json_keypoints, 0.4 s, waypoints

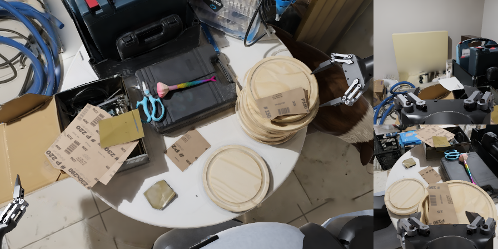R 305 -446 254, 23 63 -74, 95 -33 2, 90. L 418 330 307, 93 -25 -26, -26 -97 0, 90. Camera 129 13 1021, 29 -15 -94, -44 -90 0
{"right": {"points": [277.9, -521.6, 343.4, 253.5, -428.2, 253.4, 357.3, -463.9, 255.3]}, "left": {"points": [306.3, 360.2, 337.7, 404.2, 277.3, 306.9, 432.3, 383.4, 306.5]}}

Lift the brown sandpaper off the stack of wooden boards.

{"right": {"points": [289.5, -501.9, 339.1, 253.0, -414.4, 247.3, 360.1, -438.5, 247.4]}}
